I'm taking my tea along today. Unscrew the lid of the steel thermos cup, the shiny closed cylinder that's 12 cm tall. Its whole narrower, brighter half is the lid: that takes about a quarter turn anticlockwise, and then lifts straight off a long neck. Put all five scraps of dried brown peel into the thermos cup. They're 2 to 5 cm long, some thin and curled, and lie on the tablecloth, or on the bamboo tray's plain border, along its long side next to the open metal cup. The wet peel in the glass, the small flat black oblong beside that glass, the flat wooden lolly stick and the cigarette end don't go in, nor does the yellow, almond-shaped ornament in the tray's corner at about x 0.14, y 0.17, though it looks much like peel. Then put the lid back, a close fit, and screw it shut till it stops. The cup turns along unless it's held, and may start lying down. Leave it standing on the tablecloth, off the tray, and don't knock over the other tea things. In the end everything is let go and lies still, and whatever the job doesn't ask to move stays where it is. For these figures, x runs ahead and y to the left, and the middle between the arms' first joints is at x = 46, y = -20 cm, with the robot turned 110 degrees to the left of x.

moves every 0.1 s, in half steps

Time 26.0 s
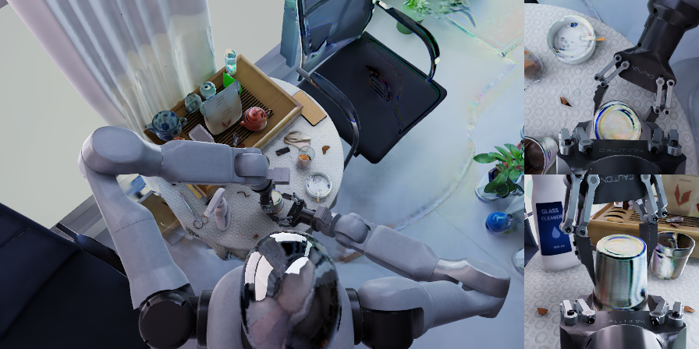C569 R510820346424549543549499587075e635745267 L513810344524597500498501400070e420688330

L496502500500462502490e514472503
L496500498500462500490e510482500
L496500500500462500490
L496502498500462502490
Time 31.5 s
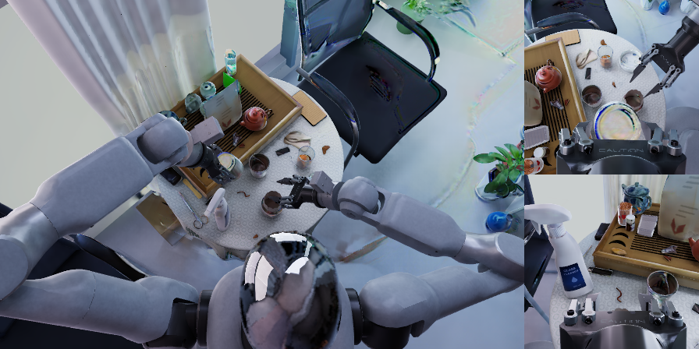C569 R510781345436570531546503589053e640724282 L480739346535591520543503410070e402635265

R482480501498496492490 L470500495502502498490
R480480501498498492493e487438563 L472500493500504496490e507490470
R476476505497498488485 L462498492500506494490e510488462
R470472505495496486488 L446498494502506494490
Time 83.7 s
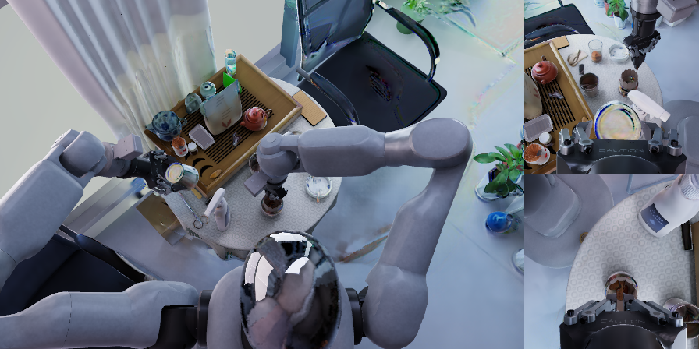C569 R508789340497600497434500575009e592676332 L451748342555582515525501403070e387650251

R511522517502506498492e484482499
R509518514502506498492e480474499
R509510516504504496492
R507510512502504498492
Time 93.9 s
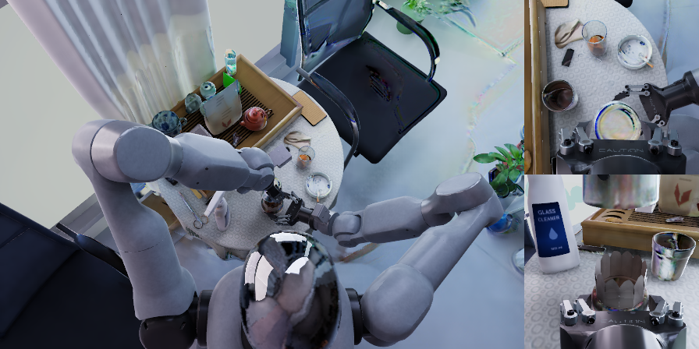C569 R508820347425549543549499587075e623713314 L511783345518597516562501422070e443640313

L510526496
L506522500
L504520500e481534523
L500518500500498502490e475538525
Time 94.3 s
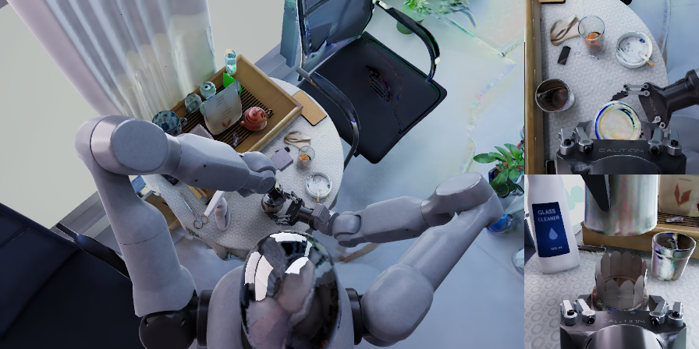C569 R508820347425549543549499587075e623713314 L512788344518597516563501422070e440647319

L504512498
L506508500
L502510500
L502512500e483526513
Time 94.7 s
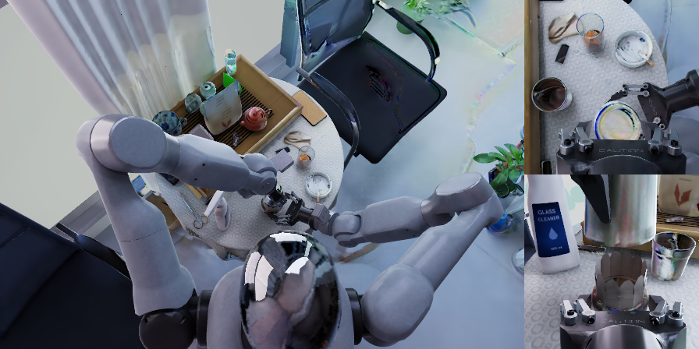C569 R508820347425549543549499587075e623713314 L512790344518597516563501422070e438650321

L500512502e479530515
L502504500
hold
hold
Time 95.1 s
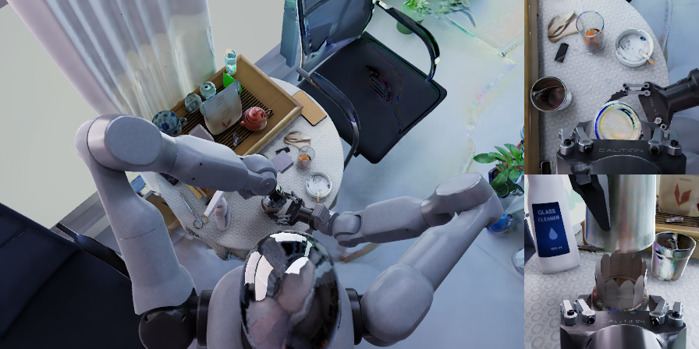C569 R508820347425549543549499587075e623713314 L512791344518597516563501422070e436654323

hold
L500504502
L502510502
L502510502
L500510502e492520510
L498512502e487524511
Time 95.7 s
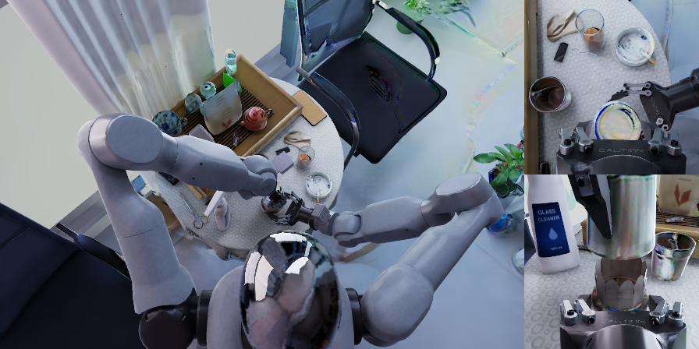C569 R508820347425549543549499587075e623713314 L512793344518597516563501422070e435656324

L500512500
L502512502
L502512502
L500512500
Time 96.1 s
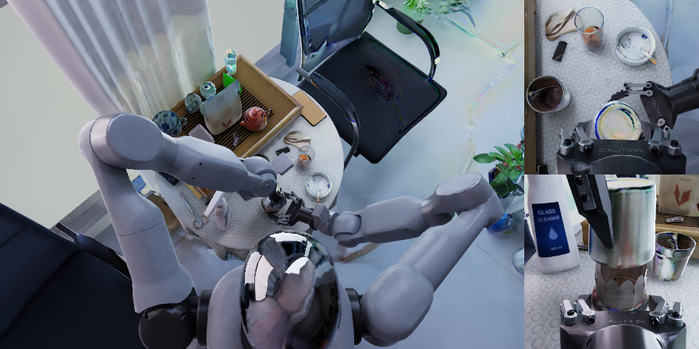C569 R508820347425549543549499587075e623713314 L513795344518597516563501423070e435659326

L498514500e492520510
L498514500e490524510
L500514500
L500508500
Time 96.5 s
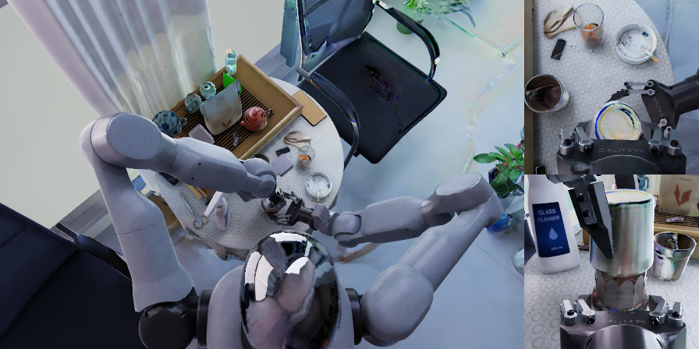C569 R508820347425549543549499587075e623713314 L513798344518597516563501423070e434662327

hold
hold
hold
L500522500
L500538500
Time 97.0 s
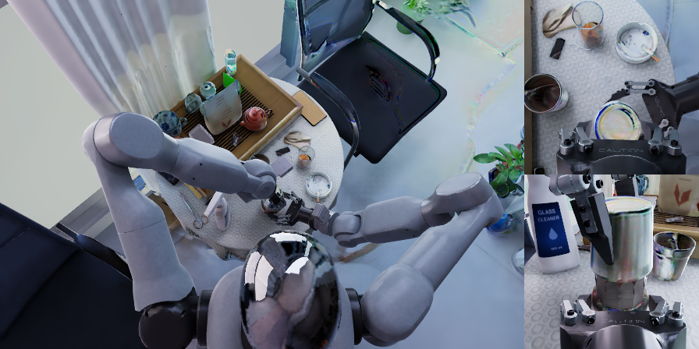C569 R508820347425549543549499587075e623713314 L513800345518597516563501422070e434664328

L498534498
L498526498e491534514
L500526498e487538511
L500522498
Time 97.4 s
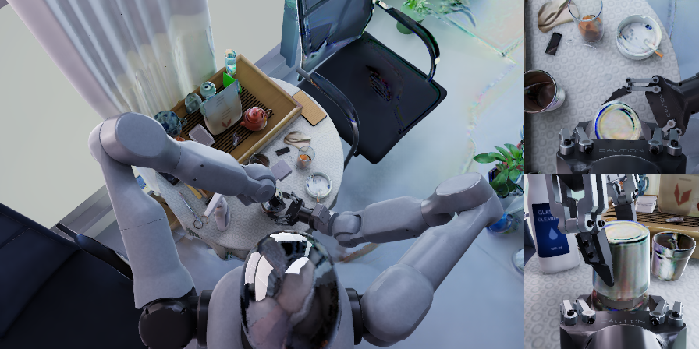C569 R508820347425549543549499587075e623713314 L513806345518597516563501422070e434670331

L500516500
L500512500
L500512498
L500512498e488524505
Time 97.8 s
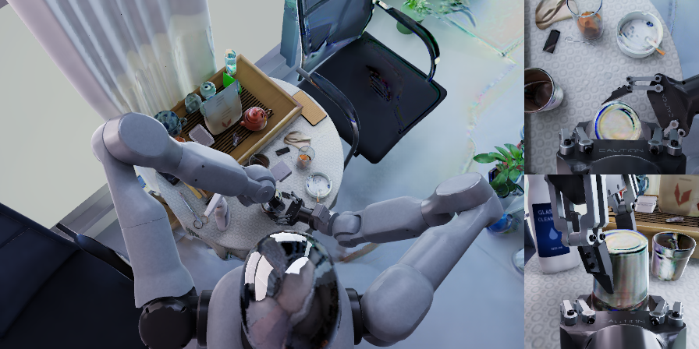C569 R508820347425549543549499587075e623713314 L513808345518597516563501423070e434672332

L500514498e486528505
L500512500
L500506500
L500502500498516500490
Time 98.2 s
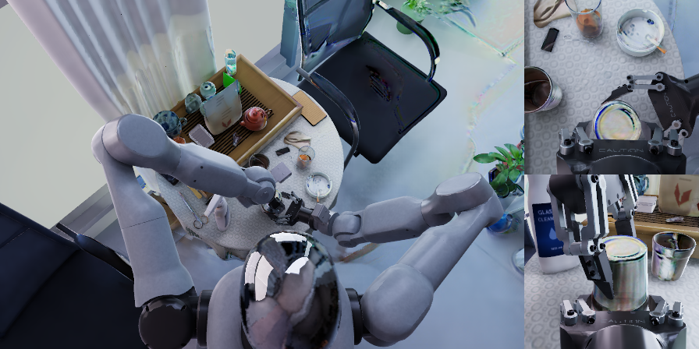C569 R508820347425549543549499587075e623713314 L513810344518597516561501421070e432675332

L500502498498532500490
L498502498500538500490
L498502498500538500490
L498502498498538500490
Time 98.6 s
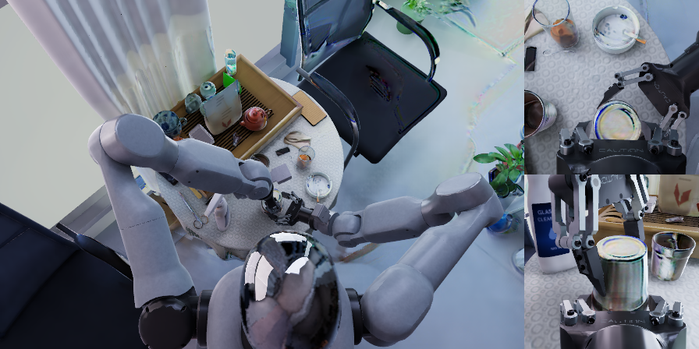C569 R509821347425549543549499587075e623713314 L513810344522597510537501407070e432673332

L498502498498538500490
L498502498500538500490e528472499
L498502498500540502490e534472500
L498502498500540502490
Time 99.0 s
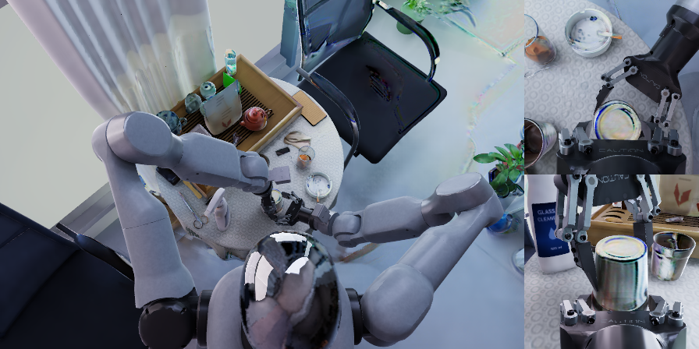C569 R509821347425549543549499587075e623713314 L513810344524597504509502400070e436669331

L498502498498538500490
L498502498498538500490
L498502500500540502490
L498502500500540502490e502508504
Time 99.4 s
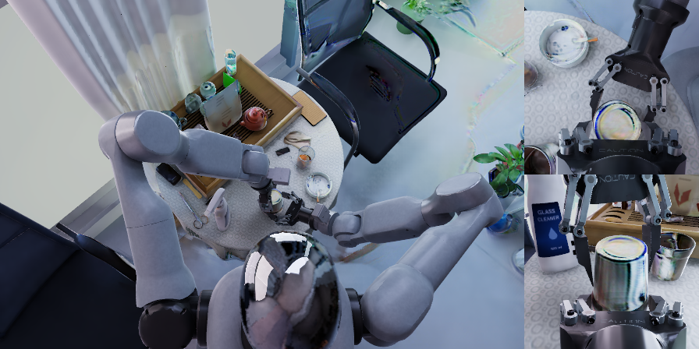C569 R509821347425549543549499587075e623713314 L513810344523597496479501402070e440667331

L498502498500538500490e492518506
L500502498498536500490
L498502498498538500490
L498502500500540500490e498518506
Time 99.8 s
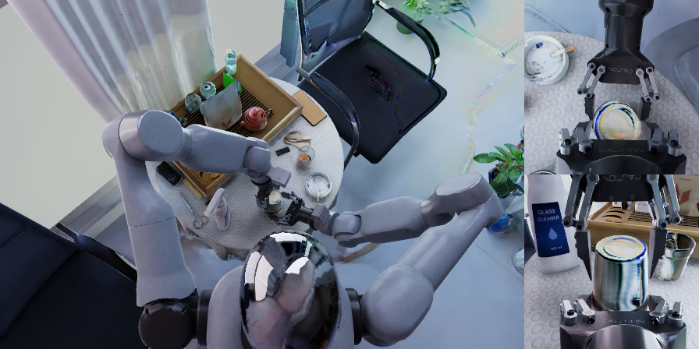C569 R509821347425549543549499587075e623713314 L513810344521597490452501412070e441669332

L498502500500540500490e488526507
L500502500500534500490
L500502500500528500490
L498502500500522500490e492522506
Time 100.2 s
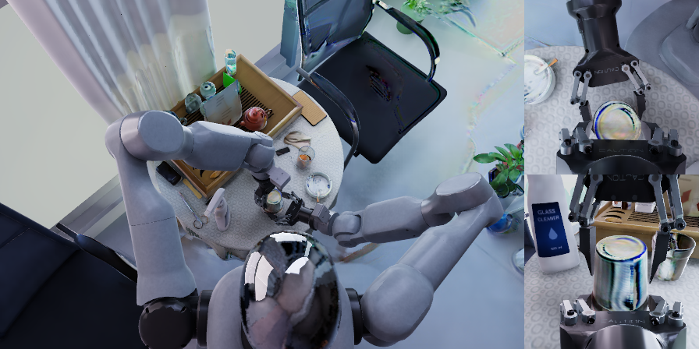C569 R508820347425549543549499587075e623713314 L513810344518597485433501426070e441672333

L498502500500518500490e482528505
L500502500500514500490
L500500500500500500490
L500500500500500500490
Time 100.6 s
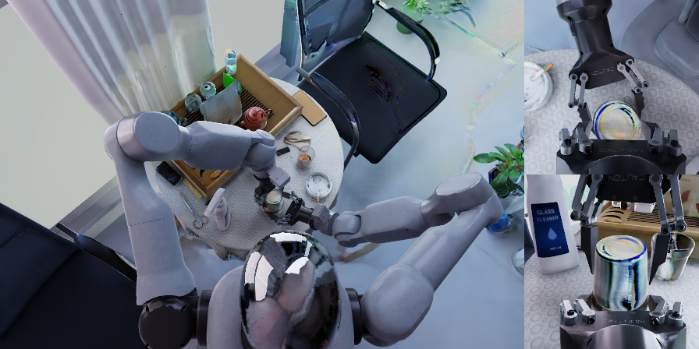C569 R509820347425549543550499587075e623713314 L513810344518597484429501430070e439675334

hold
hold
hold
hold
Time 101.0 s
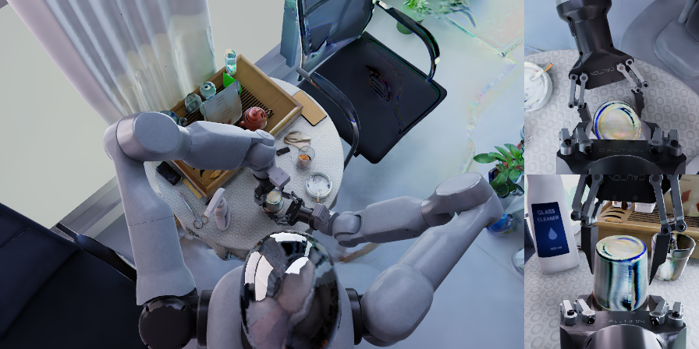C569 R509820347425549543549499587075e623713314 L513810344518597484428501430070e439675334

R500500498500500500516 L500500500500500500519
R500500498500500500516 L500500500500500500519
R500500500500500500513 L500500500500500500516
L500500500500500500505
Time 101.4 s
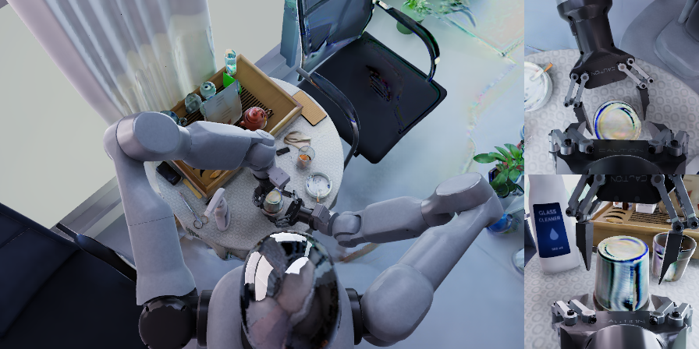C569 R508820347424549543549499587089e623713313 L512810344518597484428501430087e438674334

hold
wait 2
R516482493 L496472504500500500505
R531464483 L490444510500500500505
R537454478500500500508 L489428516500500498508
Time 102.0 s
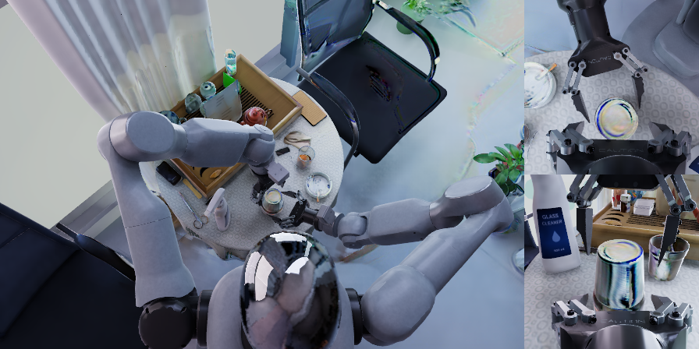C569 R513816345425550543549499587090e627710309 L511803345518597484428501430092e436671332

R535452476500500500508 L489432512500500500506e457480480
R535452478500500500510e549468434 L490432510500500500508e457484480
R533450478500500502506e549472426 L492430510500500498506
R519466489 L494458506
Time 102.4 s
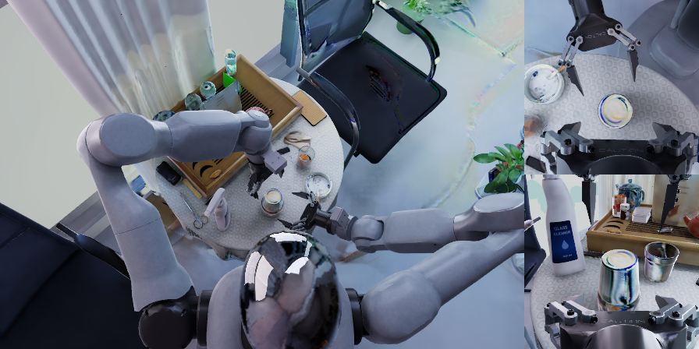C569 R520808341425549544550499587100e636704298 L509791348518597484428501430100e430666328

R504486496 L498486502
L498500496
hold
hold
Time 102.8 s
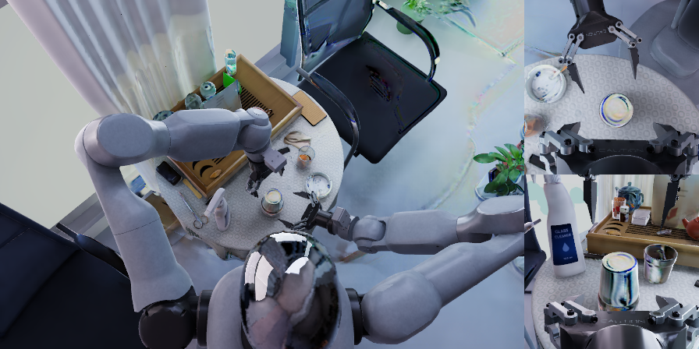C569 R520807341425549544550499587100e637703297 L509790348518597484428502430100e429665327

hold
hold
hold
hold
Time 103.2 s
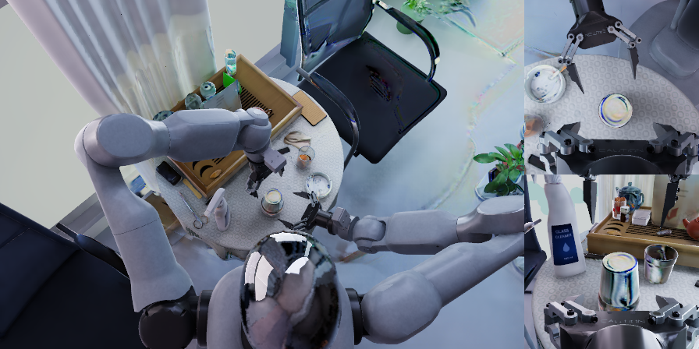C569 R520807340425549544550499587100e637703297 L509790348518597484428501430100e429665327

hold
hold
hold
hold
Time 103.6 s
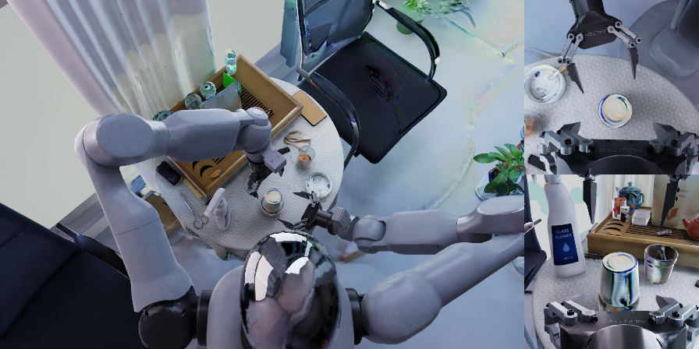C569 R520807340424549544550499587100e637703297 L509790347518597484428501430100e429665327

done
